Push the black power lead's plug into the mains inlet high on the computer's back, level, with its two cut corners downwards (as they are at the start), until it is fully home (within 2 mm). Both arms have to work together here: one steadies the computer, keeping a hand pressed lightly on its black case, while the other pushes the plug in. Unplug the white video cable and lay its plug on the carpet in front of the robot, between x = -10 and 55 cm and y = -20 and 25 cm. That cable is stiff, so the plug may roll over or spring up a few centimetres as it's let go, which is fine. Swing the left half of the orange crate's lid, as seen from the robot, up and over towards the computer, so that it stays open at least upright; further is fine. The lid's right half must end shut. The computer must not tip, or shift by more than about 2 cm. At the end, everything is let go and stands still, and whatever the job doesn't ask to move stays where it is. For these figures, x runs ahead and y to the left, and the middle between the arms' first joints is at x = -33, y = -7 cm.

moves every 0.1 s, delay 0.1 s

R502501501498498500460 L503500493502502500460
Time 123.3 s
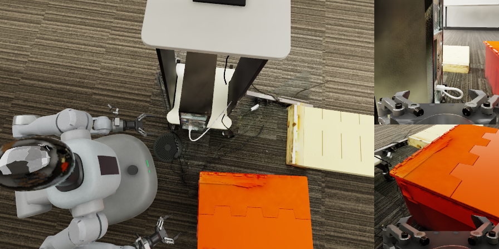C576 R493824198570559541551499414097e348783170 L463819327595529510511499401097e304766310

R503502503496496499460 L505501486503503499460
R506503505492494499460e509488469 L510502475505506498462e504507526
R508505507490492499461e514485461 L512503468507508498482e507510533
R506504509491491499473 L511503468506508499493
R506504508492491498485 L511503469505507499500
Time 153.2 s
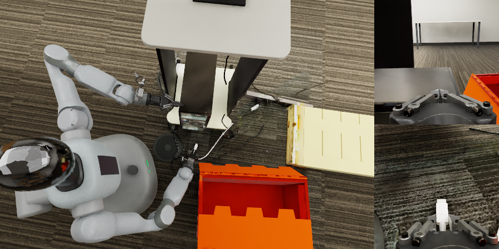C576 R519916312524569568595499468019e470795202 L503773340597522490490500400000e346739387

L498508500
L498508500
L498508500
L498508500
L498508500
L498508500
L498508500
R499499501500500500523 L498508500
R499499501500500500523 L498508500
R500500500500501500520 L498508500
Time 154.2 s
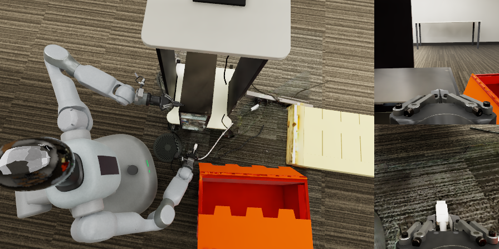C576 R518916312523569568595499468028e469795202 L503773340597522490490500400000e346739387

R502500499500501500507 L498508500
R500500499 L498508500
L498508500
L498508500
L498508500
L498508500
L498508500
R501496499 L498508500
R500491498 L498508500
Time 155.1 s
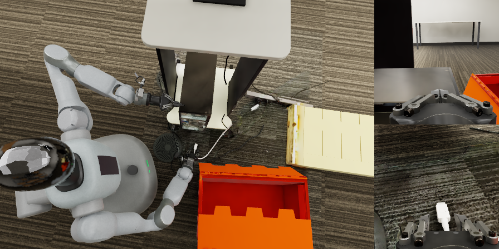C576 R518916312524569568595499468042e470795201 L503773340597522490490500400000e346739387

R499482497 L498508500
R496475495499500500500 L498508500
R487477492498502501500 L498508500
R479481490498504502500 L498508500
R468490488497505503500e489504472 L498508500
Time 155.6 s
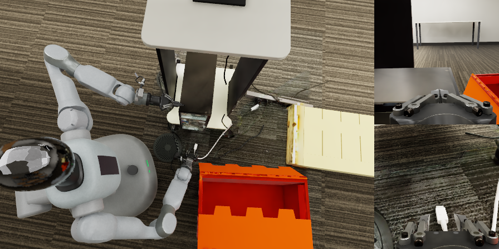C576 R516907309526572565594498465042e472791192 L503773340597522490490500400000e346739387

R465495486496506503500e485508475 L498508500
R474497492498504502500 L498508500
R476497493498504502500 L498508500
R472499487496506503500 L498508500
R472500491497504503500 L498508500
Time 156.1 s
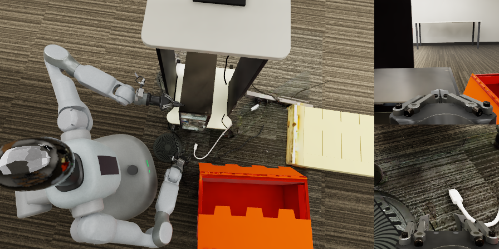C576 R503906302529577557590499456042e467793182 L503773340597522490490500400000e346739387

R473498492497504502500 L498508500
R475498489497506502500e484510489 L498508500
R472499492498504503500e484510490 L498508500
R480498493498504502500 L498508500
R486497494498504501500 L498508500
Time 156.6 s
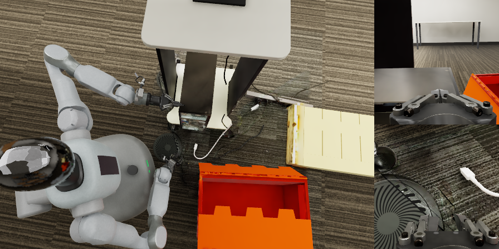C576 R490906296530581550586500449042e461797177 L503773340597522490490500400000e346738387

R484499495498503501500 L498508500
R487500496 L498508500
R490499497499502501500 L498508500
R493500497 L498508500
R494499499e504498501 L498508500
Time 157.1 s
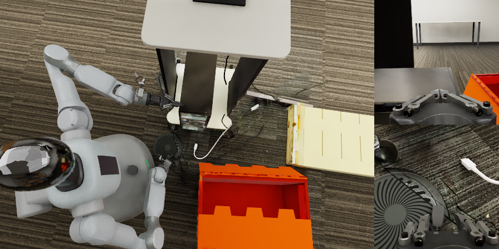C576 R484906293531583546583500445042e458798176 L503773340597522490490500400000e346738387

R494500498499501500500e505497501 L498508500
R493501497 L498508500
R491501499499501501500 L498508500
R493500499 L498508500
R496499501 L498508500
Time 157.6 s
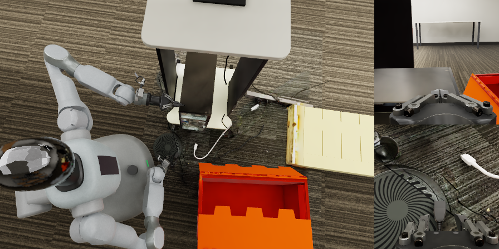C576 R482906292532584544582499443042e458798176 L503773340597522490490500400000e346738387

R499499501 L498508500
L498508500
L498508500
L498508500
L498508500
L498508500
L498508500
R501505502 L498508500
R503509504500501500500 L498508500
R506514506500502500500 L498508500
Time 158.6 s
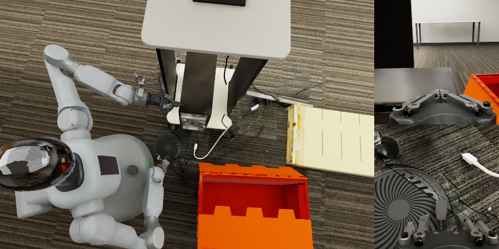C576 R482907292532584544582499442042e458798176 L503773340597522490490500400000e346738387

R506515508500503500500 L498508500
R506513507 L498508500
R503508505 L498508500
R502507504 L498508500
R502507503 L498508500
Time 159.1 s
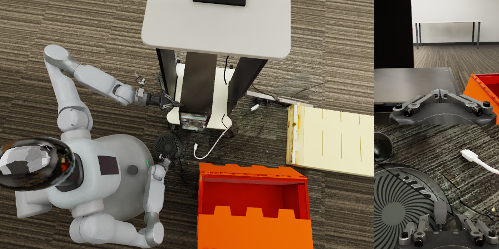C576 R484912294533584543580499440042e457801181 L503773340597522490490500400000e346738387

R501507503 L498508500
R500507503 L498508500
R499506503 L498508500
R499506502 L498508500
R500507502 L498508500
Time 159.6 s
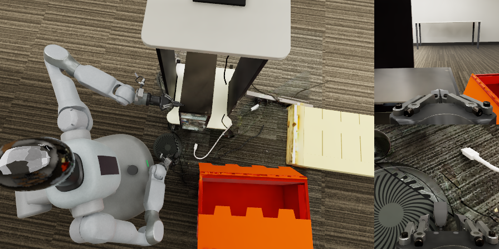C576 R485915295533584543580499440042e457802183 L503773340597522490490500400000e346738387

R500506502 L498508500
R499503502500500500460 L498508500
R499501502500500500460 L498508500
R499501501500500500469 L498508500
R500501501500500500476 L498508500
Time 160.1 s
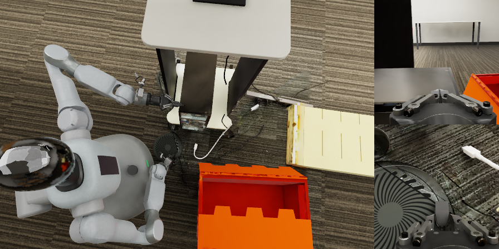C576 R485917296533584543580500440024e457802184 L503773340597522490490500400000e346738387

R500501501500500500476 L498508500
R500501501500500500476 L498508500
L498508500
L498508500
L498508500
L498508500
L498508500
L498508500
L498508500
L498508500
L498508500
L498508500
L498508500
L498508500
R500497499 L498508500
R500493499 L498508500
R501482501 L498508500
R503473503501499500490 L498508500
R507462509501496500490 L498508500
R510456511500494499490 L498508500
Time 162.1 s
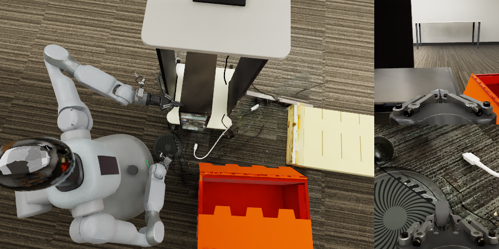C576 R484910296532585543581500441024e459800182 L503773340597522490490500400000e346738387

R514448517501492499490 L498508500
R512446519502491500490 L498508500
R515444520502491499490 L498508500
R514445520501491499490e531470503 L498508500
R513445520501490500490e533466505 L498508500
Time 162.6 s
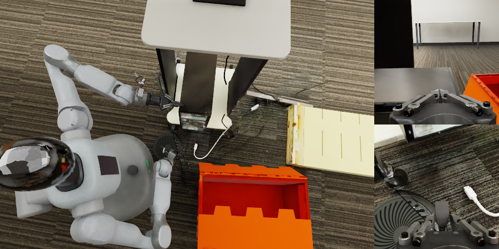C576 R490886304526584548588500453024e469790180 L503773340597522490490500400000e346738387

R513446519501489499490 L498508500
R511448518501490499490 L498508500
R512446519501491499490 L498508500
R512445519501491499490e537439515 L498508500
R509447518500490499490e534434516 L498508500
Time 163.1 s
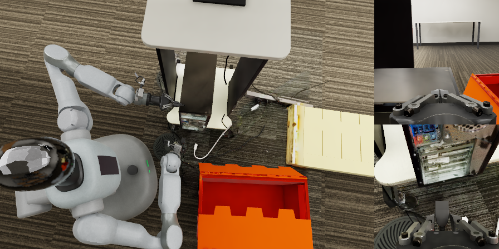C576 R496859314517583552595500468024e484771184 L503773340597522490490500400000e346738387

R507448513500490499490 L498508500
R504448510500491499490 L498508500
R501446507500493500490e514436507 L498508500
R500445505500493499490e510432507 L498508500
R499446504500493499490 L498508500
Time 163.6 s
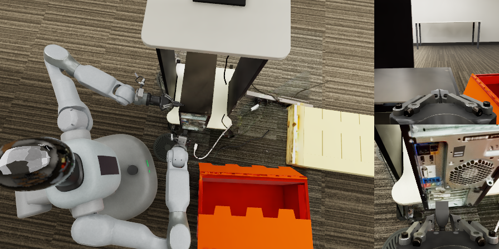C576 R499831320510583555598501482024e495740189 L503773340597522490490500400000e346738387

R498447503499494499490 L498508500
R500445505500494499490e495436506 L498508500
R500445505500493499490e491435507 L498508500
R502455506499495499490 L498508500
R503461509 L498508500
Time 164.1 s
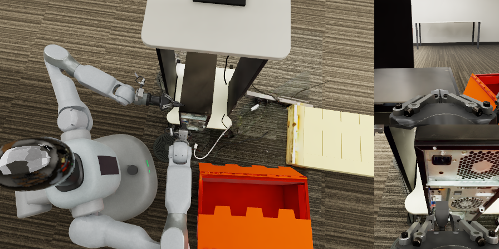C576 R498804322504583556600500493024e493711192 L503773340597522490490500400000e346738387

R501471513500499500490 L498508500
R502477514 L498508500
R502487510e491474516 L498508500
R502490508e490474514 L498508500
R502497503 L498508500
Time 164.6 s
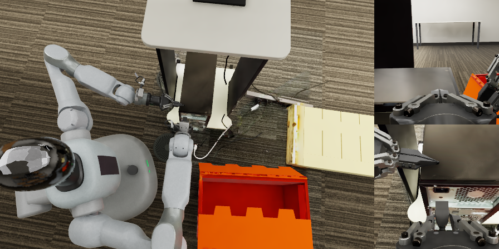C576 R499792328503583556600500495024e490698197 L503773340597522490490500400000e346738387

L498508500
L498508500
L498508500
L498508500
L498508500
L498508500
L498508500
R500500501 L498509500
R500500502 L498510499
R500499504e492482512 L498511498
R500499506500501500490e489476516 L498513497
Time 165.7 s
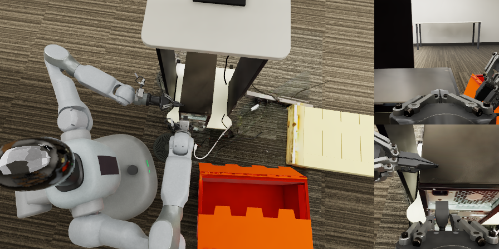C576 R499791329503583556600500494024e488694200 L503773340597522491490500400000e346738387

R502501504 L497514496
R501503502 L496515496
R501500503e492487510 L496516496499501503500
Re492487509 L496516496499501503500
R501501499 L496516497500501504500
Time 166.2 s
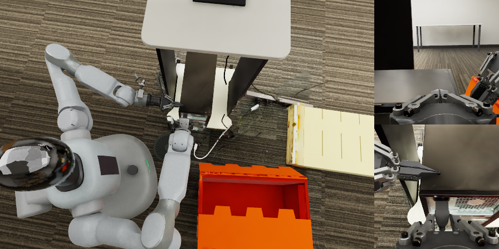C576 R499790331503583556600500494024e485687205 L503773339598520491490500400000e347738387

R501502498 L496516497500501504500
L496516497500501505500
L496516498500501505500
L496516498499501504500
L496516498499500504500
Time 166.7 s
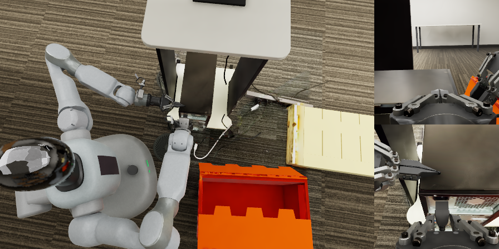C576 R499791331504583555600500494024e484685206 L503773339598520490490501401000e348738388

L495516498499500504500
R500500502 L495516498500500505500
R501501505 L495516498500501504500
R500501507 L496516498500501504500
R499501507e494492512 L496516499499500504500
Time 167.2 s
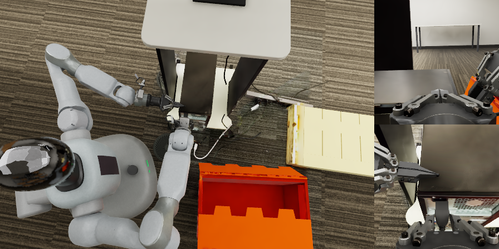C576 R500791332504583556600500493024e484685207 L503773339598519490490501401000e348738388

R499500507e493490513 L496516499499500505500
R501501504 L496516499499500505500
R501500505 L496516499500500504500
R501499506 L496516499500501504500
R501499506 L496516499500501504500
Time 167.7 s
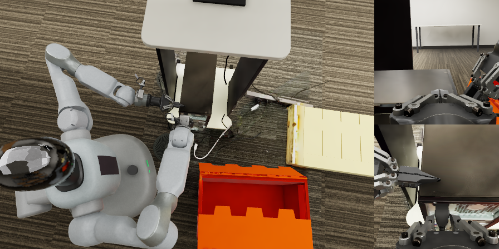C576 R499791334504583555600500494024e482683211 L503773339598519490490500401000e348738388

R500499504 L496516499500500505500
R500499503 L496516499500500505500
R500499502 L496516499499500504500
R500499502 L496516499499500504500
R501499502 L496516499499500504500
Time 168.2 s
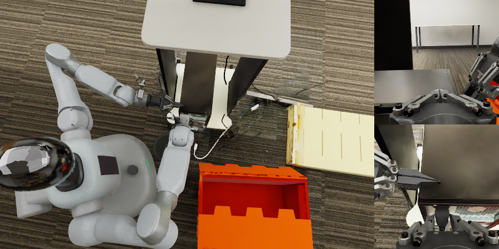C576 R499791335503583555600500494024e482683212 L503773339598519490490500401000e348738388

R501499502 L496516499500500504500
R500499502 L496516499500500505500
L496516499500501505500
L496516499499501504500
L496516499499500504500
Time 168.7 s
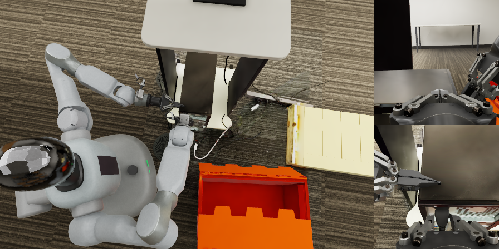C576 R499791335504583555600500494024e482683212 L503773339598520490490501401000e348738388

L496516499500500504500
R501497503 L496516499500500504500
R501496506 L496516499500500504500
R501494508 L496516499499500505500
R501492509 L496516499499500505500
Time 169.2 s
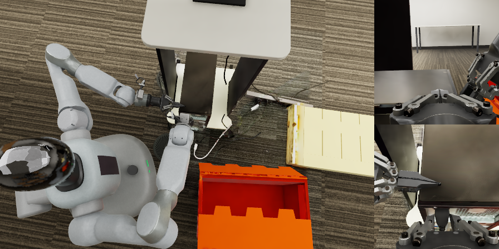C576 R499791336503584554600500494024e482683213 L503773339598519490490501401000e348738388

R502491511 L496516499500500504500
R502490513 L495516499500501504500
R502490512e496495506 L495516499500501504500
R502490510e496495504 L496516500499500505500
R502490510503500499490 L496516500500500505500
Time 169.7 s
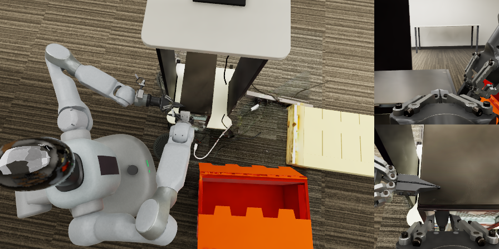C576 R500791336503585553600500493024e481683215 L503773339598519490489500401000e347738388

R502490510503501499490 L496516500500500504500
R502490510503500499490 L496516500500500504500
R502490510503500498490 L496516500500500504500
R502490510504500499490 L496516500500500504500
R502490510504500499490 L496516500499500504500
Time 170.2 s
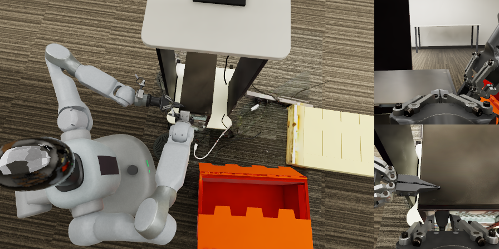C576 R500791336504585552600500493024e481682216 L503773339598519490489501401000e347738388

R502490510504499499490 L496516500499500504500
R502490510504499499490 L496516500499500505500
R502490510504500499490 L496516500500500505500
R501495505502500500490 L496516500500500504500
R501499500500500500490 L496516500500500504500
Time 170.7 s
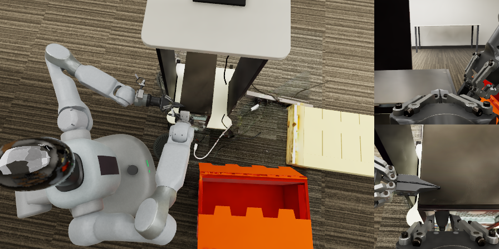C576 R500791336504585553600500493024e481682216 L503773339598520490489500401000e347738388

R501499500500500500514 L496516500500500504500
R501499501500500500507 L496516500500500504500
R501499501500500500506 L496516500499500504500
R498503498 L496516500499500504500
R497503497 L496516500499500505500
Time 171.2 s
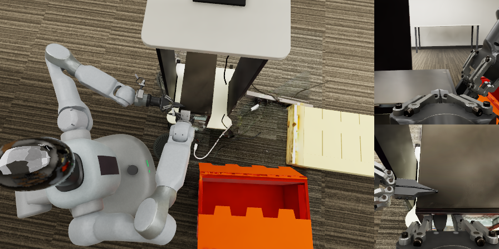C576 R501789337504584553600500492032e481682216 L503773339598519490489501401000e347738388

R497504497 L496516500500500505500
R498504498 L496513500500500504500
R498503498 L497509500500500504500
R499499497 L497500500500500504500
R499496495 L497491500500500503500
